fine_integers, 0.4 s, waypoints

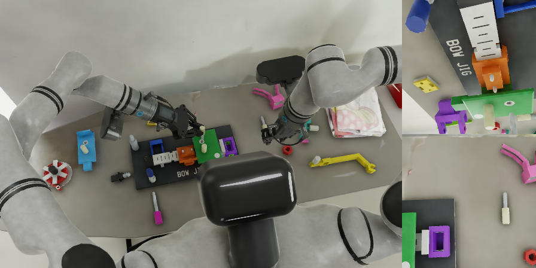R 281 -168 132, 17 1 -98, 3 -100 0, 29. L 345 10 127, -17 -75 -64, 97 -22 0, 11. Camera -61 85 870, 47 -9 -88, -20 -98 0
28126,-16785,13248,-31230,-407,-2737,2892,34517,991,12747,19136,15234,-8950,1149

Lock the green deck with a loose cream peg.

28136,-16778,13261,-31190,-344,-2700,2830,34462,1013,12170,19131,15252,-8970,0
